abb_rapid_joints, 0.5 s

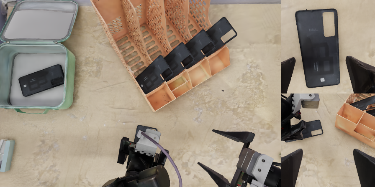R joints 3 47 36 -23 -55 -30, 222 -162 204, 43 84 -33, 89 -45 1, 88. L joints -65 95 53 -21 -23 -45, 188 7 40, 52 -20 -83, -26 -96 6, 88. Camera 299 1 713, 13 2 -99, -1 -100 -2
T_ROB_R: MoveAbsJ [3.0,46.7,36.1,-23.5,-55.2,-30.0], vmax, fine, tool0;
T_ROB_R: g_MoveTo 88.1;
T_ROB_L: MoveAbsJ [-64.6,95.3,52.6,-20.8,-23.5,-45.5], vmax, fine, tool0;
T_ROB_L: g_MoveTo 88.1;

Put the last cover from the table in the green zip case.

T_ROB_R: MoveAbsJ [1.2,47.6,39.1,-23.8,-63.0,-35.9], vmax, fine, tool0;
T_ROB_R: g_MoveTo 88.3;
T_ROB_L: MoveAbsJ [-64.7,95.8,52.3,-18.8,-27.5,-47.5], vmax, fine, tool0;
T_ROB_L: g_MoveTo 88.4;
